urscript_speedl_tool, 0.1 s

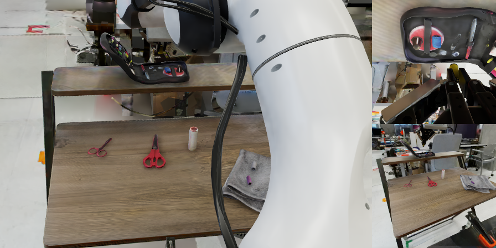R -40 486 1131, -11 86 50, -98 -3 -18, 11. Camera 704, 3 54 84, 100 -5 0

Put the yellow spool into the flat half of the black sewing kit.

speedl(in_tool([0.002, 0.009, 0.061, -0.03, -0.01, 0.03]), a=5)
rq_move(254)
